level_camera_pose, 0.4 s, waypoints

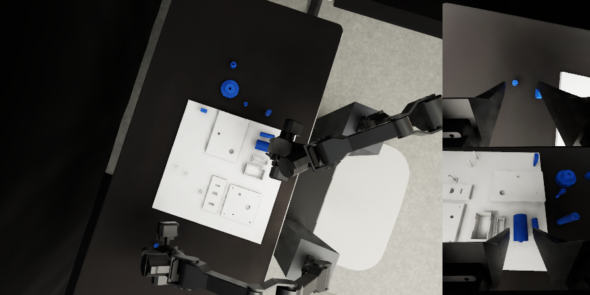R 157 1129 44, -55 82 17, 29 0 96, 40. L -206 1135 -271, -52 85 8, 10 -3 99, 57. Camera 1196, 0 100 4, 100 0 0
R539782261445582517529500596040 L448784182448585508510497599057

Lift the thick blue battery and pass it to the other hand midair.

R539791261444581516527500596041
